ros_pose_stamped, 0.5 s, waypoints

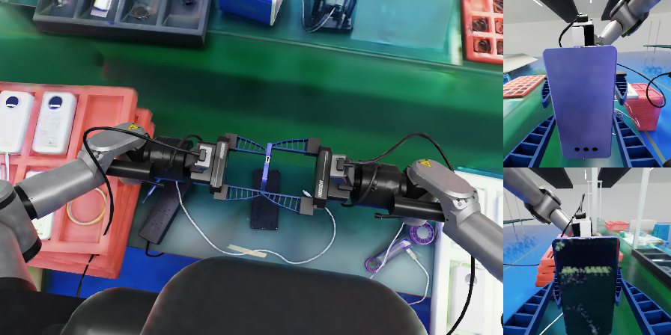R 304 -19 281, 1 100 -1, 100 -1 0, 89. L 305 -4 254, -3 -100 2, -100 2 -5, 74. Camera 142 -3 948, 24 3 -97, 14 -99 0
right_pose: {position: {x: 0.3043, y: -0.0185, z: 0.2808}, orientation: {x: -0.506, y: -0.498, z: -0.501, w: 0.495}}
right_gripper: {position: 0.0889}
left_pose: {position: {x: 0.3046, y: -0.0037, z: 0.2537}, orientation: {x: 0.476, y: -0.514, z: 0.511, w: 0.498}}
left_gripper: {position: 0.0745}

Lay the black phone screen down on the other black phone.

right_pose: {position: {x: 0.3246, y: -0.1404, z: 0.2847}, orientation: {x: -0.536, y: -0.492, z: -0.504, w: 0.465}}
right_gripper: {position: 0.0902}
left_pose: {position: {x: 0.3041, y: -0.0087, z: 0.1989}, orientation: {x: 0.441, y: -0.708, z: 0.313, w: 0.454}}
left_gripper: {position: 0.0334}
